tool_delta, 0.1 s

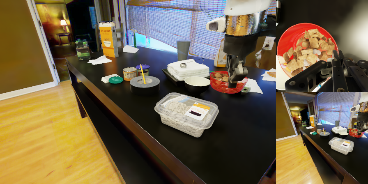R 297 205 432, 19 97 16, -27 20 -94, 3. Camera 339, -2 45 89, 100 5 0

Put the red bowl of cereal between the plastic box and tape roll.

R502501500499502498497
